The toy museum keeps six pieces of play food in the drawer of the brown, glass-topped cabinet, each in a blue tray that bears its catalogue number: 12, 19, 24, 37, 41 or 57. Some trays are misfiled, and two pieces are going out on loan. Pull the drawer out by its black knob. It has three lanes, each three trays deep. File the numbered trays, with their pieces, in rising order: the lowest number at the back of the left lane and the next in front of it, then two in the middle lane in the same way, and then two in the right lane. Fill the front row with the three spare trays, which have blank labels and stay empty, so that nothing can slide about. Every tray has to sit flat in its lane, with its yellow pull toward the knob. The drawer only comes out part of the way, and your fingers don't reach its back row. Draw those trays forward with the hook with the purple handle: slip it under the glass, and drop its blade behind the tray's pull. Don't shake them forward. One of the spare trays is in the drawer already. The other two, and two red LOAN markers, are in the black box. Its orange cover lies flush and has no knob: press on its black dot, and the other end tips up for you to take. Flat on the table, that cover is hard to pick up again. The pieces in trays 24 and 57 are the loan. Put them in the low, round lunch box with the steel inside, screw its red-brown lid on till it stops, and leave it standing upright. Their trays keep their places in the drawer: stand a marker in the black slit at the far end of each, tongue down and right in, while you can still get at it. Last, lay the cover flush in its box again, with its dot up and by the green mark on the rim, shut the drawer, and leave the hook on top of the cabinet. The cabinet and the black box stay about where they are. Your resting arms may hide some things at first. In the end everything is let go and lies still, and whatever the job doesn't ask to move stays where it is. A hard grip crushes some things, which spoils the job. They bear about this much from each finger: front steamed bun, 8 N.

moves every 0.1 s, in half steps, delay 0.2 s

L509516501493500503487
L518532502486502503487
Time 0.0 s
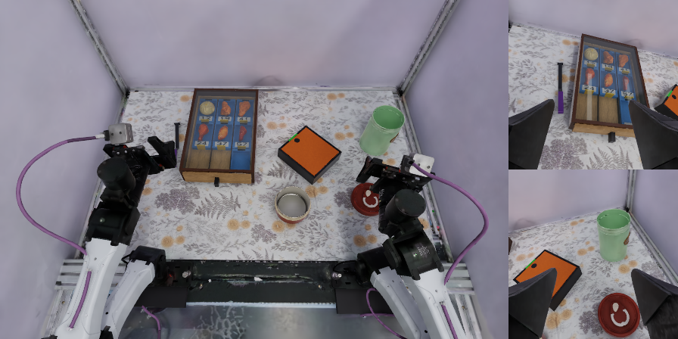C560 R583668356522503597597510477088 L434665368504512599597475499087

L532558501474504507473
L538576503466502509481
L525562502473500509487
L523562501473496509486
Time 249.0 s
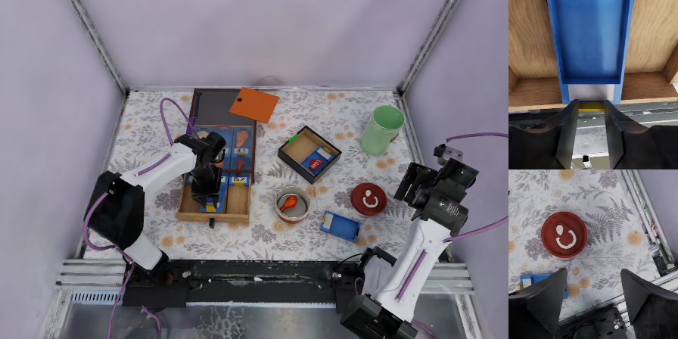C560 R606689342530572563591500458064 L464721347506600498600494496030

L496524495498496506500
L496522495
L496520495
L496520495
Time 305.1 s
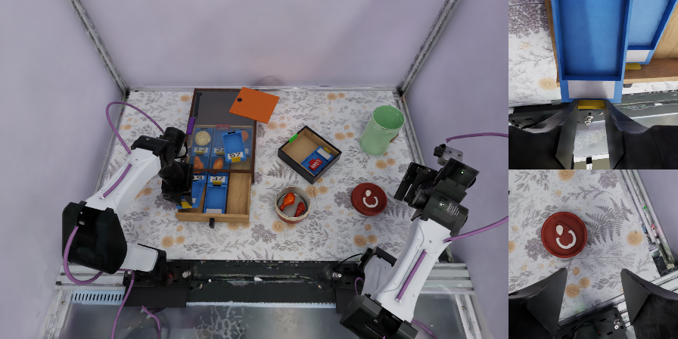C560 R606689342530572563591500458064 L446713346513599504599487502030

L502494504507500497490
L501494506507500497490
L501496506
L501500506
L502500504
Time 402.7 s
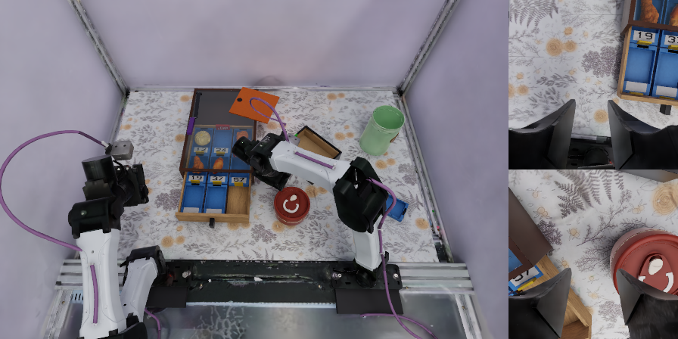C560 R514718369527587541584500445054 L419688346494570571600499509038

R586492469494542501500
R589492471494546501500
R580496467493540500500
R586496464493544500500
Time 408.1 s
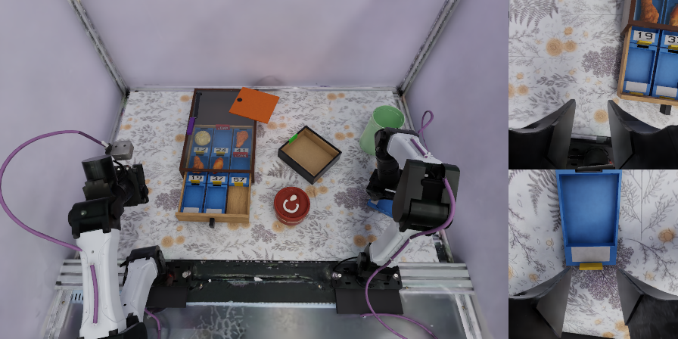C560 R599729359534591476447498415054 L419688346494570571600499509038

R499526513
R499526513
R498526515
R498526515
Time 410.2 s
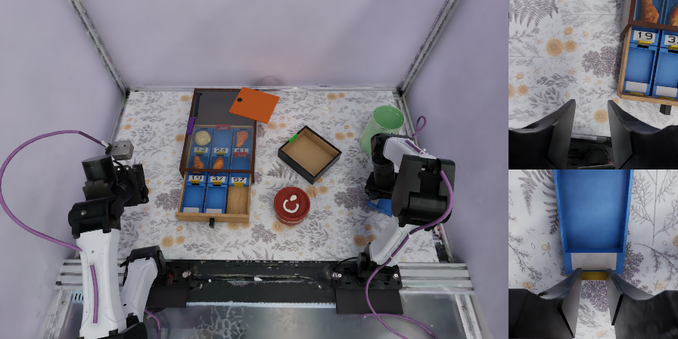C560 R599735361534591478447499415030 L419688346494570571600499509038

R500498500500498500472
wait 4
R500480500
R500462500
R496424500500496500490
R489388503503494499490
R464366505509480501490
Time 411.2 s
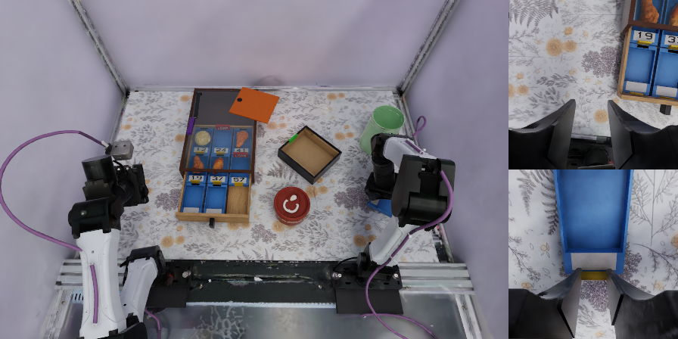C560 R599735360534591476448498415030 L419688346494570571600499509038

R438366494510468504490
R418382479506456506490
R412392475505452508490
R412408478504452509490
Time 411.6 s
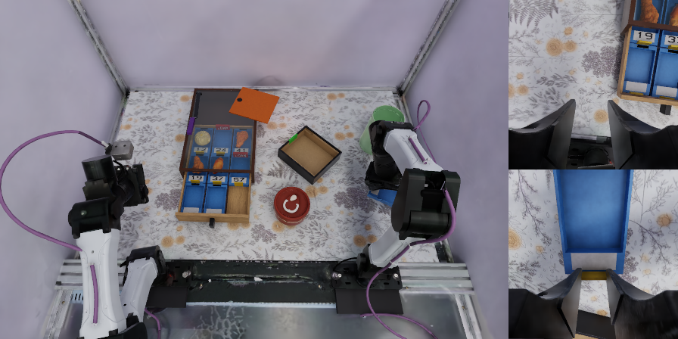C560 R592718362536592486457503410030 L419688346494570571600499509038

R413418481505452510490
R413434481505452510490
R414444483505454510490
R441458489505468508490
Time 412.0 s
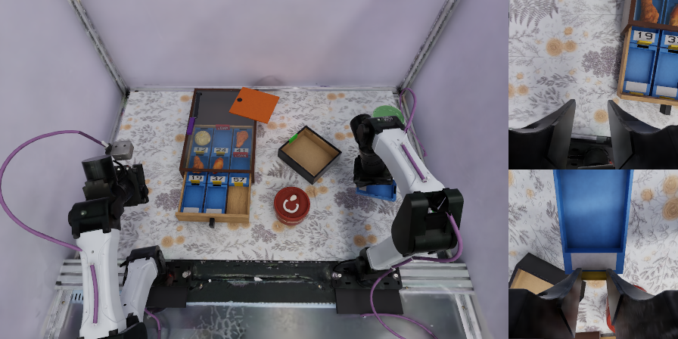C560 R578706360535594498482504402030 L419688346494570571600499509038

R440464493506466509490
R435470494507464511490
R414472493510454514490
R404472494513452517490
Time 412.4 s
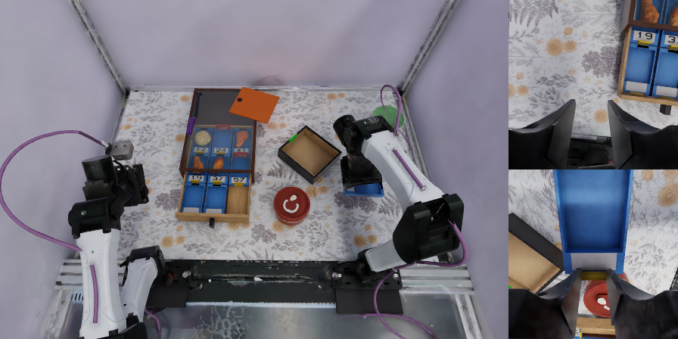C560 R567703357532595504502504400030 L419688346494570571600499509038

R403474500514452518490
R402478505514452518490
R401480506513452520490
R399480507512450519490
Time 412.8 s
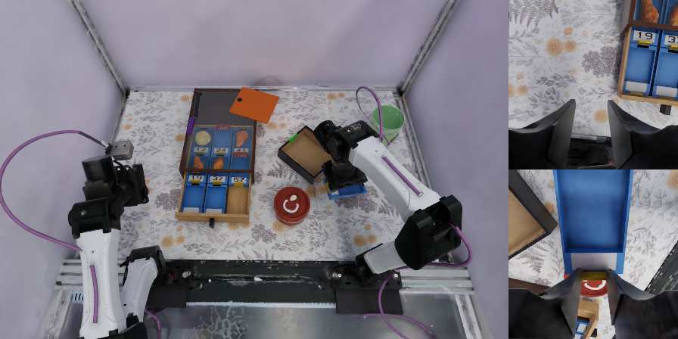C560 R553702354524596512526505404030 L419688346494570571600499509038

R396480508511450521490
R392480510509450520490
R389482511508448521490
R389484511505448522490
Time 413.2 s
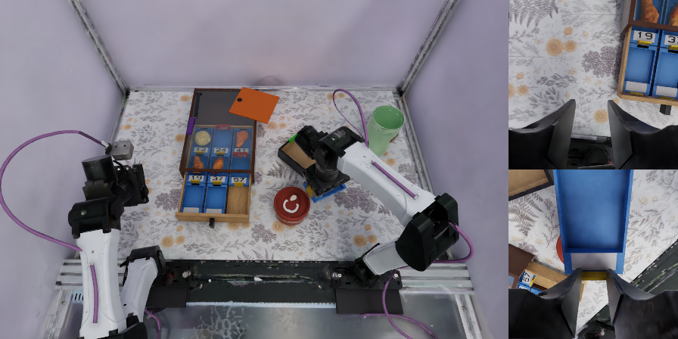C560 R540702351514597518549509413030 L419688346494570571600499509038

R388482510507448523490
R386482508504448524490
R384480507504448524490
R383480506504448524490
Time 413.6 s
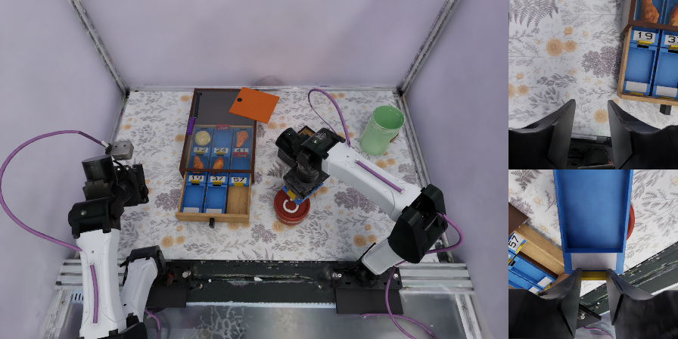C560 R526702350503598519569512428030 L419688346494570571600499509038

R384480505504446524490
R383480502501446524490
R383480502501446524490
R383480502499446523490
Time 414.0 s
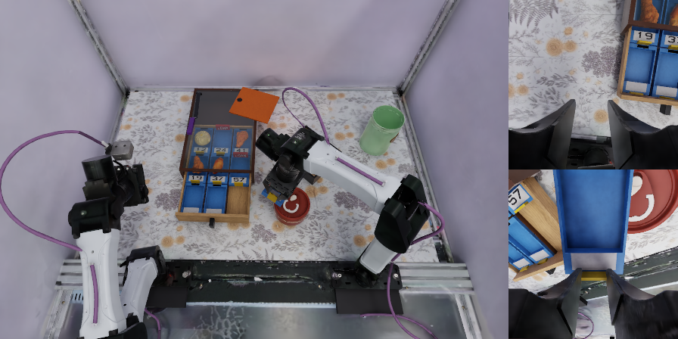C560 R511702348492598516584515447030 L419688346494570571600499509038

R383480497498444525490
R391478497498446522490
R416478499499458521490
R434492499496468514490
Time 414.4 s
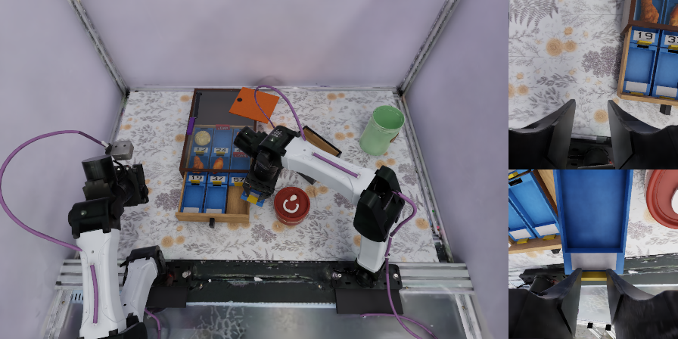C560 R496703347482598510593520469030 L419688346494570571600499509038

R452504498495476508490
R455510500494478506490
R458510499494480506490
R467500500496486507490
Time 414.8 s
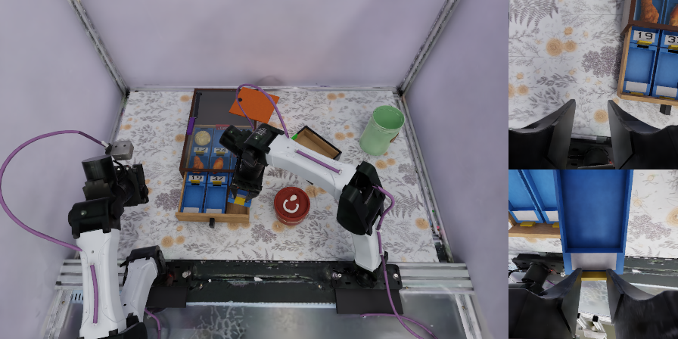C560 R487704347478598504596522483030 L419688346494570571600499509038

R475496503497490508490
R481494504498494506490
R481498504498496506490
R480502506498496506490
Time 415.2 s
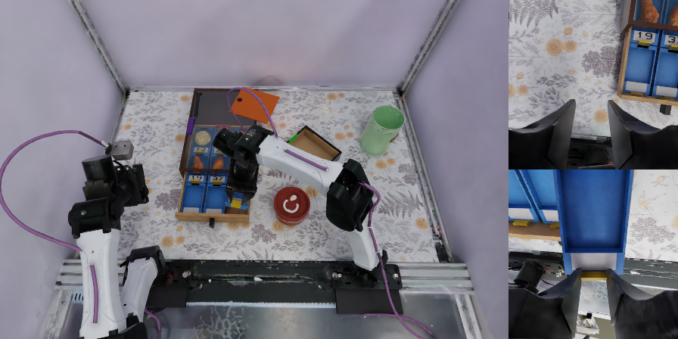C560 R485708346480598499597520488030 L419688346494570571600499509038

R480504506498498506490
R480504506498498506490
R481498507498498506490
R481494507500498507490
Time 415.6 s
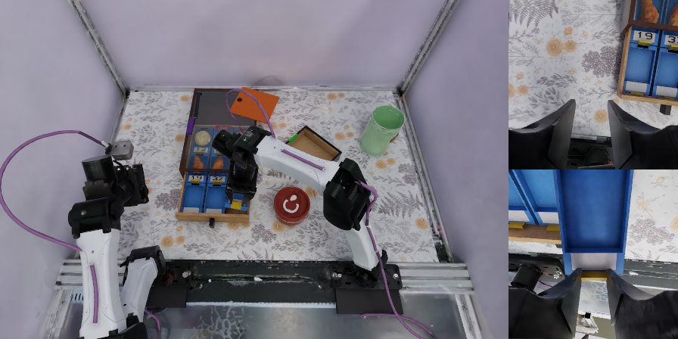C560 R485710346482598498598518488030 L419688346494570571600499509038

R480490506502498508490
R480486506501498510490
R481486507501498510490
R481486507501498510490
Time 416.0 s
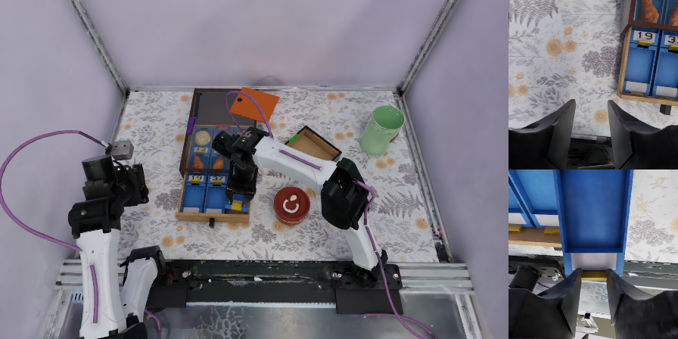C560 R485711346483598497598517488030 L419688346494570571600499509038

R481486507502498508490
R486490508503498507490
R491496506
R496502502
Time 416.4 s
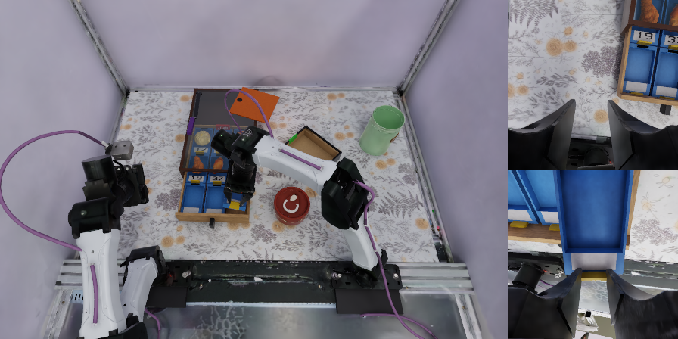C560 R483710346480598497597519489030 L419688346494570571600499509038

hold
hold
hold
hold
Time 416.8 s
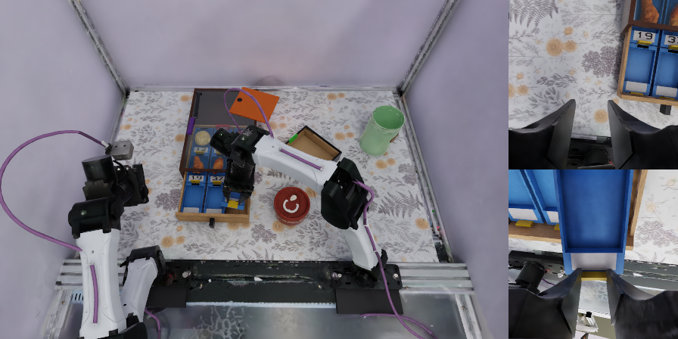C560 R482709347479598498597521489030 L419688346494570571600499509038

hold
R503508499498500499506
R503514499498500496500
R504520498
R504518498496502495500
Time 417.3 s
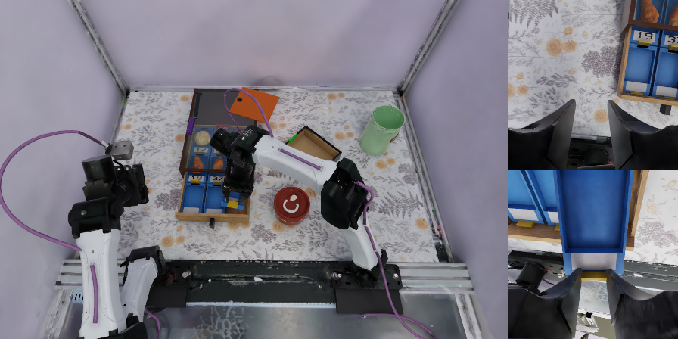C560 R482710347478598498597521489030 L419688346494570571600499509038

R504518498
R505520496496502495500
R505524496495502492500
R506524494495502492500
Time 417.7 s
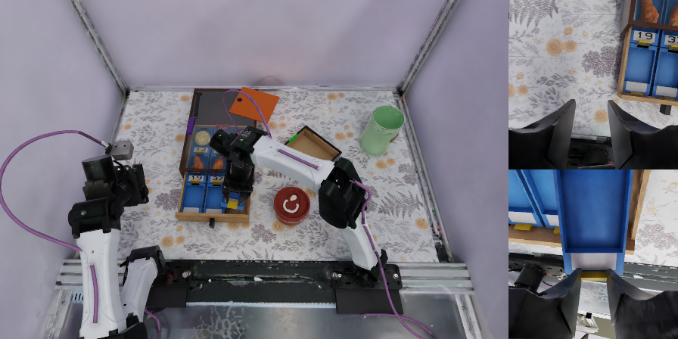C560 R481711347479598497597520489030 L419688346494570571600499509038

R506526494495502492500
R506522494497502493500
R506520494497502493500
R507520493496502495500
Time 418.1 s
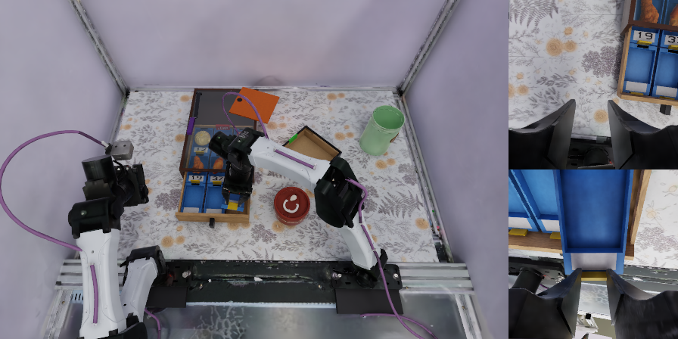C560 R481714347481598496598518489030 L419688346494570571600499509038

R507518493496502495500
R507514493496502495500
R513510494496504495500
R519512493496504495500
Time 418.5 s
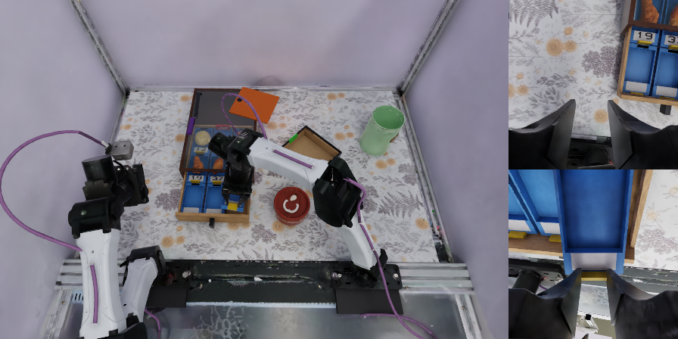C560 R481715347482598495598518489030 L419688346494570571600499509038

R521510492496506495500
R527508495498508496500
R529500499499508497500
R531496500499508497500
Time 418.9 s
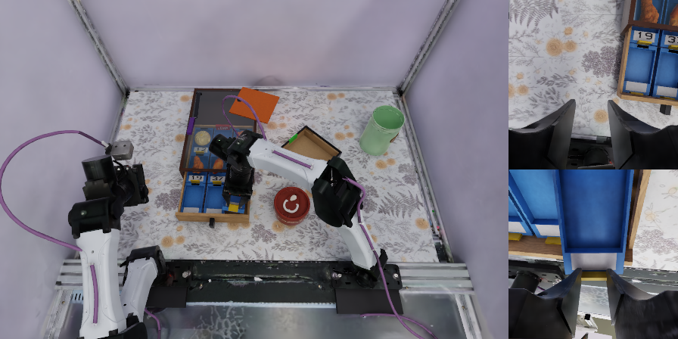C560 R482717347482598494598517489030 L419688346494570571600499509038

R525488502501508498500
R523486501502508497500
R522488507500506496500
R521488511500506496500
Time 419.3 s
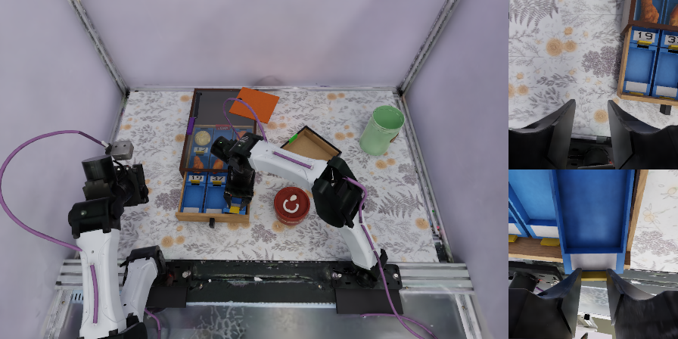C560 R483719346482598494598517489030 L419688346494570571600499509038

R521488516500506496500
R517488522500506496500
R516488524502504494500
R513490525502502494500
R514496518502502494500
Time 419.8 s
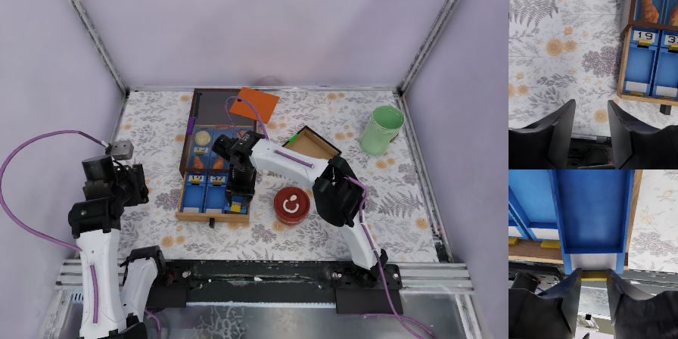C560 R483718347482598494598517487030 L419688346494570571600499509038

R516500515500502496500
R515500514502504497500
R515500514502504497500
R512504510503502492500
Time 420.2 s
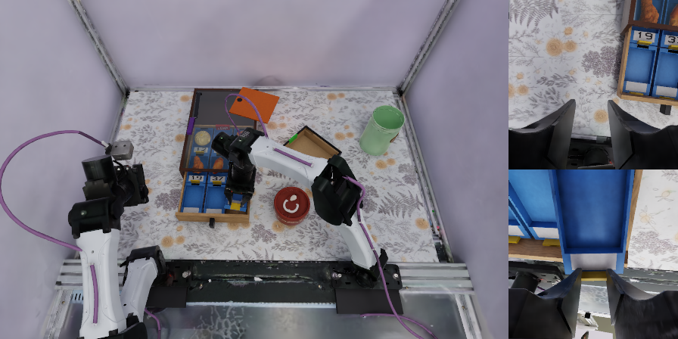C560 R483717348483598493598516488030 L419688346494570571600499509038

R512510507502500489500
R510510506503500488500
R510516504504500486500
R508520503505498484500
R510522504508498484500
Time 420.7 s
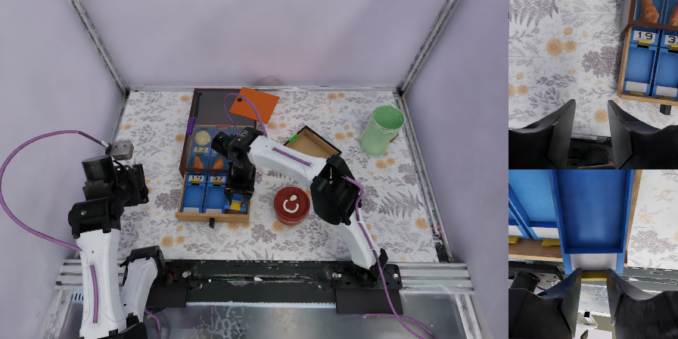C560 R483717348484598492598515488030 L419688346494570571600499509038

R508524503509496482500
R507518500509496482500
R506512502510496485500
R507514497507496485500
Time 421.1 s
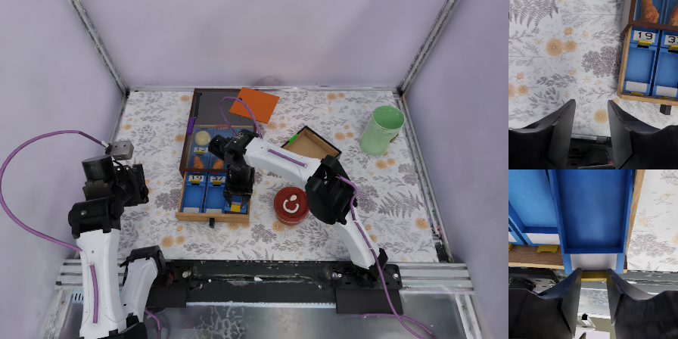C560 R483720348489599492599511490030 L419688346494570571600499509038

R508516495507496485500
R506514494507496485500
R507512497506496487500
R508508498504498490500
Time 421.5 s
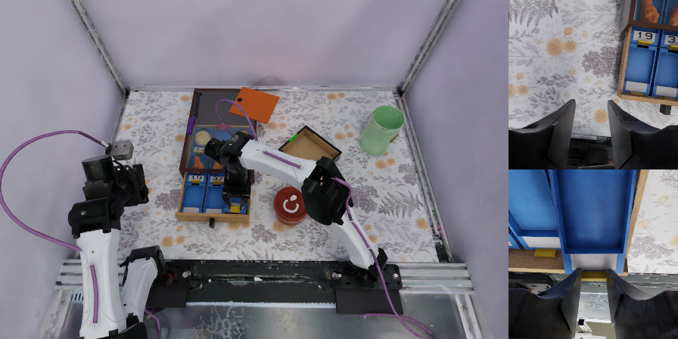C560 R482722347493600494599507492030 L419688346494570571600499509038

R510506499503500492500
R510504499503500492500
R509504501503500492500
R508504498502500494500
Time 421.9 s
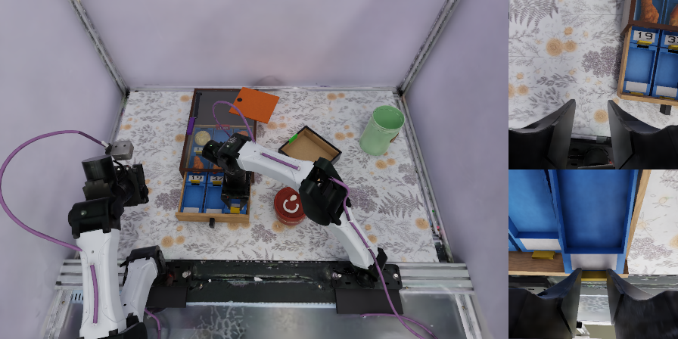C560 R482722347495600495600505493030 L419688346494570571600499509038

R507504500
R507502500
R507502500
R507502500
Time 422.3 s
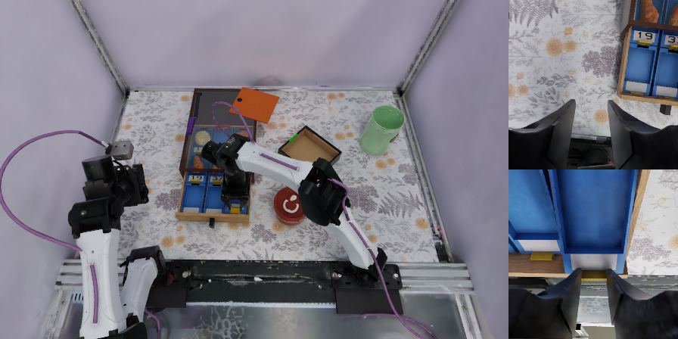C560 R483723347496600496600504494030 L419688346494570571600499509038

R506502499
R506502499
R506502499
R506502499
R506502499
R506502499
R506502499
R504502500
R504502500
R504502500
R504502500
R504502500
R504502500
R504502500
R506502499
R504508498
R503512495498498496500
R500514496
R500518493
R502522494497498498500
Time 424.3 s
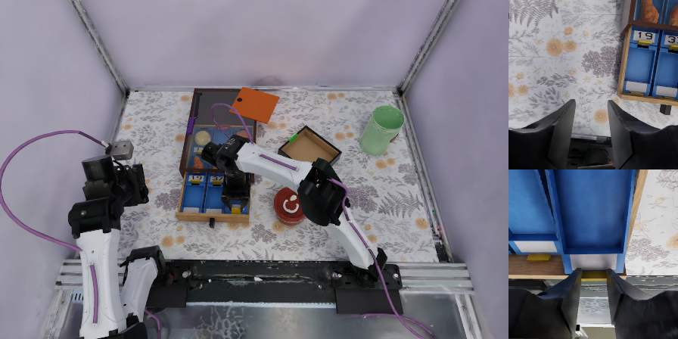C560 R483723346497600496600502494030 L419688346494570571600499509038

R500526493
R502522494
R500524493494496498500
R500526493494496498500
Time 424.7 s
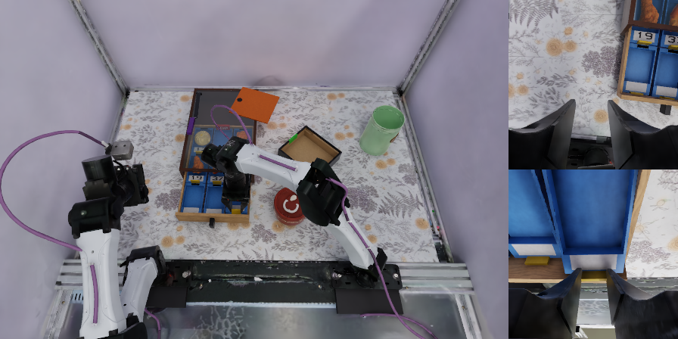C560 R483725346498600496600502494030 L419688346494570571600499509038

R499528490494496498500
R499524490494496498500
R499524490494494498500
R500526488493494500500
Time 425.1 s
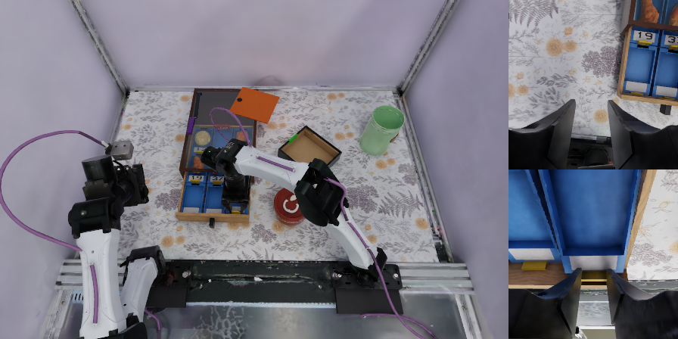C560 R483727346499600496600501495030 L419688346494570571600499509038

R500528488493494500500
R500522488493494500500
R501516491493494500500
R501512491493494500500
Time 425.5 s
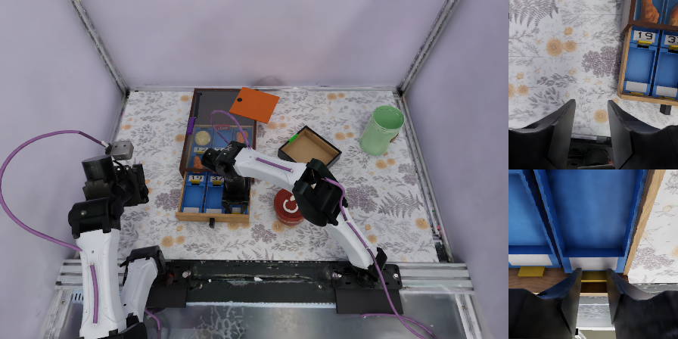C560 R483729345499600495600501495030 L419688346494570571600499509038

R501510491493496500500
R499510490493496500500
R500510488493494500500
R501508491493496500500
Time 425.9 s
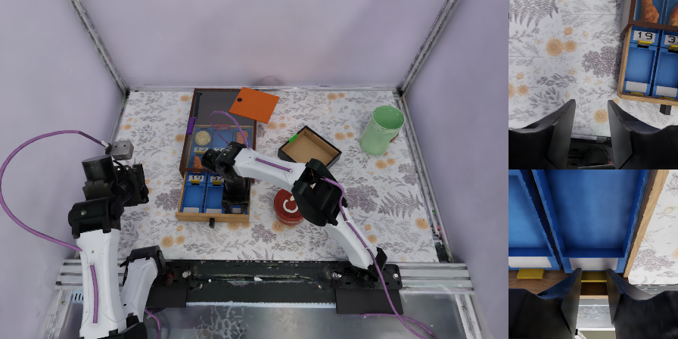C560 R483730345499600495600501495030 L419688346494570571600499509038

R501504491496496500500
R501500491
R501500491
R502498494
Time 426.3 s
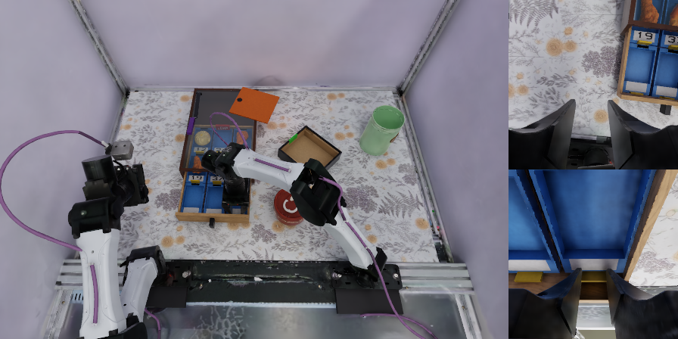C560 R483731345499600494600500497030 L419688346494570571600499509038

R503498495
R503498495
R502500497
R502500497
R502500497
R502500497
R504500498
R504500498
R502500497
R502500497
R502500497
hold
hold
R502500497
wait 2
R504500498498500499514
R503500499498500499511
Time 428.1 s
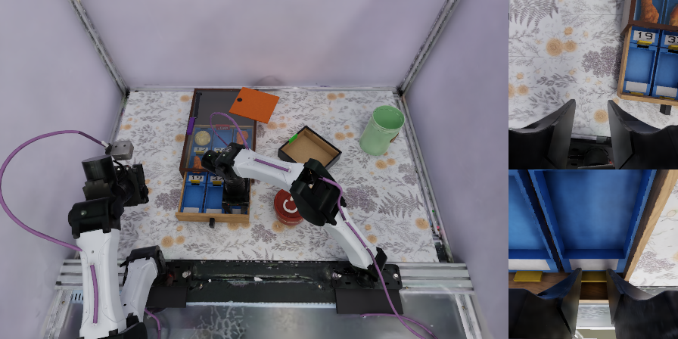C560 R483731345499600493600501498030 L419688346494570571600499509038

R502498501500500500508
R492498502
R492498502
R492498502
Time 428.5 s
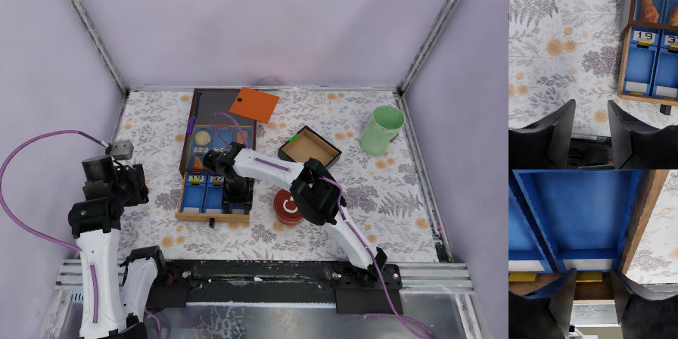C560 R484731344501600491600499497042 L419688346494570571600499509038

R488480504506500506500
R486462508511500509500
R486438510524502515500
R485414512538502522500
R490398524550504529500
R494384539556504535500
R503404566549504538500
R500430594544504542500
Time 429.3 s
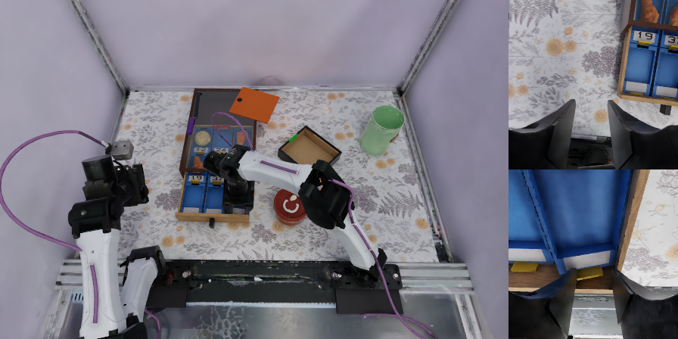C560 R486726345497600503600503498042 L419688346494570571600499509038

R490450621545504545500
R488454643547504549500
R485446647550502553500
R481436646552500556500
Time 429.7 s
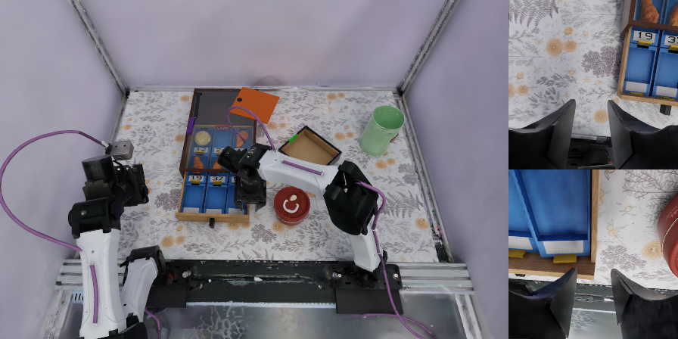C560 R494723348491599511600509499041 L419688346494570571600499509038

R465428622548500551500
R464426624547498553500
R468426626547498553500
R478426633547498556500
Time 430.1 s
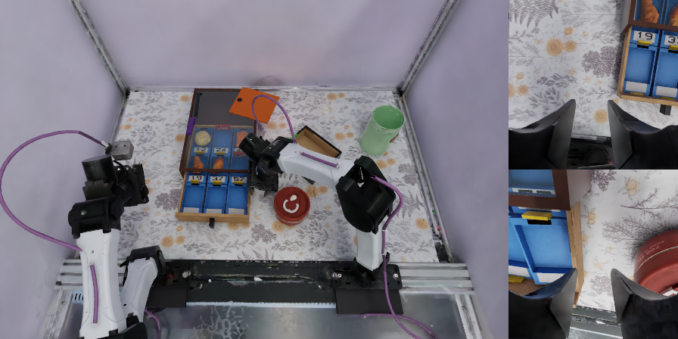C560 R500724362481596521598519499041 L419688346494570571600499509038

R475422619543500551500
R475414626547500553500
R474410628549498554500
R481410635551496558500
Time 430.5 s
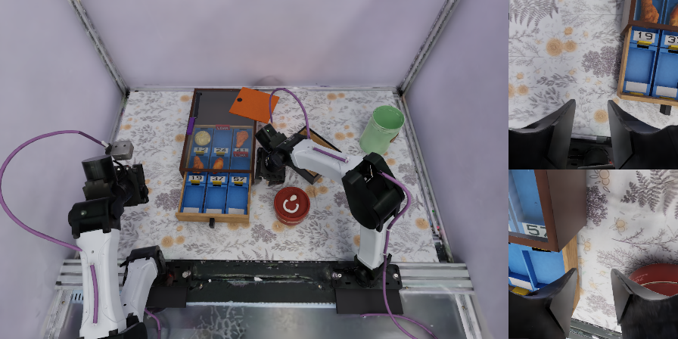C560 R504725372471592527595530499041 L419688346494570571600499509038

R478410618547498549500
R472408601544498542500
R471408602544496542500
R479412612547496546500
